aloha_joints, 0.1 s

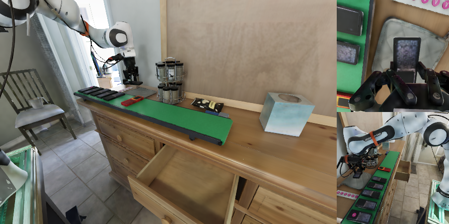R joints 26 35 -9 -81 5 117 80, 686 234 97, 2 2 -100, 90 44 3, 53. Camera 250 -611 335, 59 66 -47, 73 -68 -4
[0.447, 0.611, -0.159, -1.414, 0.094, 2.038, 1.401, 0.61]

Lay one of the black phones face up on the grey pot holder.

[0.463, 0.754, -0.184, -1.227, 0.120, 1.963, 1.603, 0.15]
